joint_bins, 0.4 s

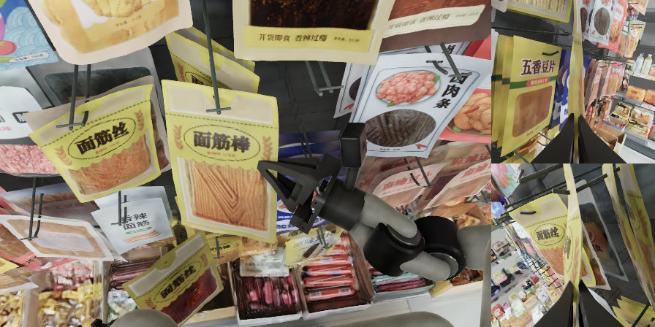R joints -43 79 -95 -150 50 -32 9, 285 9 1184, 62 78 6, 72 -54 -44, 4. L joints 34 75 -35 -96 85 -75 -80, 186 227 895, 53 -81 25, -85 -49 20, 3. Camera 19 85 1689, 48 -9 -87, -18 -98 0

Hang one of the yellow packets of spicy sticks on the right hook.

78 138 87 128 168 125 99 0 128 128 128 128 128 128 128 0
